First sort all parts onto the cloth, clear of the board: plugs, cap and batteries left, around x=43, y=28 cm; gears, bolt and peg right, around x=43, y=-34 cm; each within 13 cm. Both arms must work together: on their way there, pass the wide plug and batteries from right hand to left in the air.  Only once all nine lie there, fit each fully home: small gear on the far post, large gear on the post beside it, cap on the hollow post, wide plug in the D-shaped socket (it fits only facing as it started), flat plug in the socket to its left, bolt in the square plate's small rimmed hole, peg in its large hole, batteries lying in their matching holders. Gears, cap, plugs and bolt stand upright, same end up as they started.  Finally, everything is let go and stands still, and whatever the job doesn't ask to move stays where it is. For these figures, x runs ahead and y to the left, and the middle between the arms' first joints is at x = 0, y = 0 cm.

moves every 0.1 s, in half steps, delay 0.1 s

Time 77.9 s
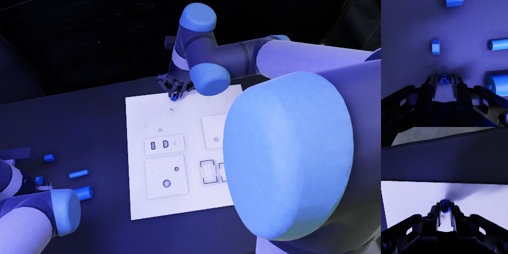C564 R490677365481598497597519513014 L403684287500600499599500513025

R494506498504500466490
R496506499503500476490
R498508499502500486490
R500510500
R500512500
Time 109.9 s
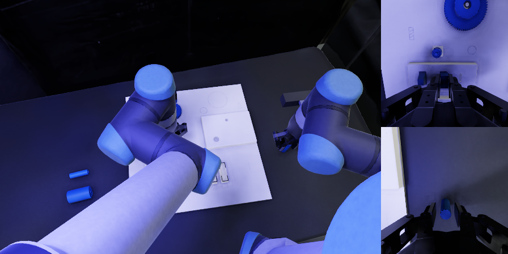C564 R572679324499600499599501514015 L484681327500600500599500514021

R501498502500500500485
R499488502500500500485 L500488500
R499476502500500500485 L500476500
R479450494501500502490 L496446499
R460430488501500504490 L494422498
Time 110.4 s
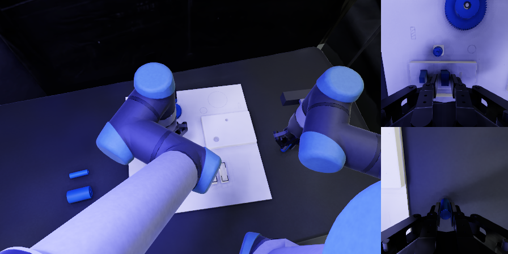C564 R571677324499600499599501514015 L484678326499600499599501514021

R419432478501500511490 L473392486502496499500
R394448471500500515490 L452380473502494499500
R365474462499500518490 L413384449501490498500
R356486458499500518490 L392398435500490500500
R350496456499500518490 L373430423501488498540
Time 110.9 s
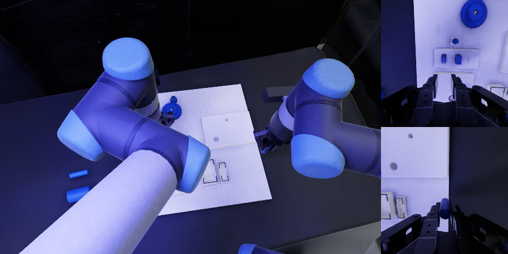C564 R546666316488599498598513514015 L471654318500600499598500518021

R351496454499500518490 L371452420502488499540
R349498453498500520490 L366480419501486498540
R349498453498500520490 L368488417500486500540
R351504454498500520490 L368498417500488500537
R351510454497500518490 L370498418500488500524
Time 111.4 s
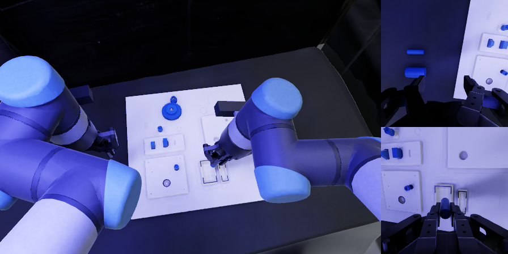C564 R513666306473596496595528513015 L441648300500600500596500528072

R366530458497500518490 L368498417500488500513
R382544463497500516490 L368498417500486500500
R421542477499500510490 L368498417500488500500
R448530485500500506490 L368500417500488500500
R479514494 L368498417500488500500
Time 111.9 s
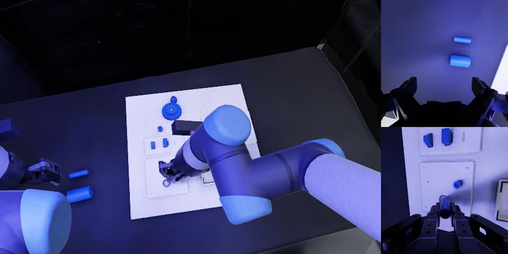C564 R489673299463593495592537513015 L412648282500600500593500537084

R490506497 L369500415500488500500
L368498417500488500500
L368498417500488500500
L367496419500486500500
L367498419500486500500
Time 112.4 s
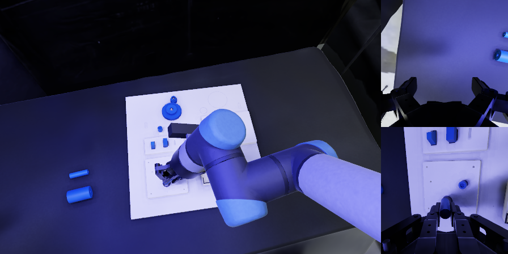C564 R488674298462593495592538513015 L385648264500600499589500545084

L371500422502488501500
L376502426502490501500
L402512444502492501500
L425522459500492500500
L460520480
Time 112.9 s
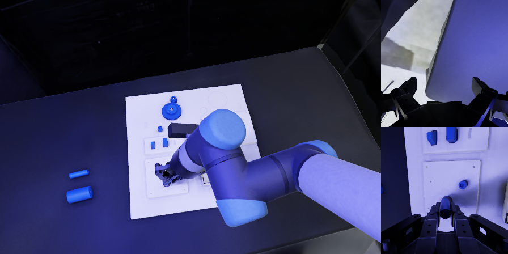C564 R488674298462593495592538513015 L358651247500600499585500553084

L479508492
L496498501
L496498501
L496498501
hold
hold
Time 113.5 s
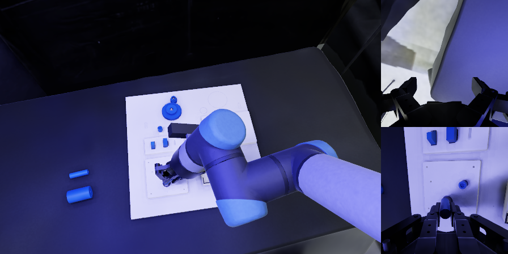C564 R488674298462593495592538513015 L356652246500600499584500554084

hold
R502502501
R502506499
R502510499
R501512496
R502510499
R503506497
